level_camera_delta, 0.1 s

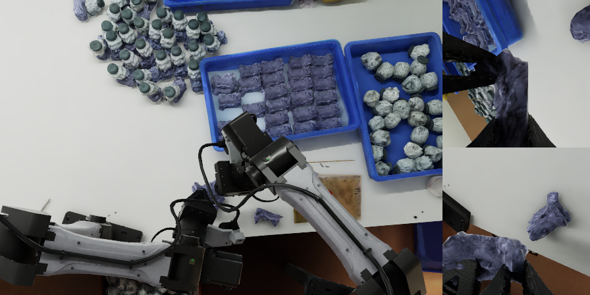R -2 810 84, -48 86 -17, 86 50 11, 12. L -46 808 67, 10 65 75, -34 73 -59, 18. Camera 952, 0 98 21, 100 0 0

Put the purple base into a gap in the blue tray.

R500500500500500500488 L500500500500500500489
